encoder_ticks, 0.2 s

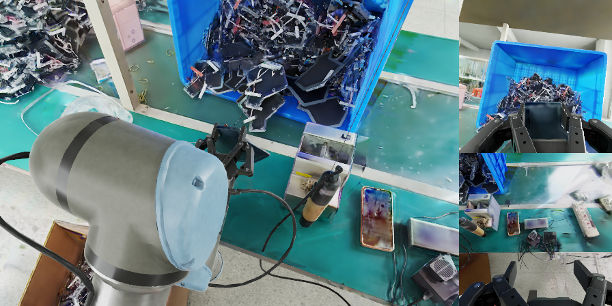R joints -72 -54 -111 -78 83 15, 373 -363 420, 49 0 -87, 1 -100 0, 88. L joints -94 -135 -127 94 100 -8, 585 181 234, 97 11 24, 7 -98 16, 56. Camera 157 10 768, 55 22 -80, 36 -93 -1
1224,1437,782,1159,2990,2215,88,984,510,605,3119,3187,1959,56

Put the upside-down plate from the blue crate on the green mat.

1224,1437,782,1159,2990,2215,88,977,471,611,3170,3185,1974,35
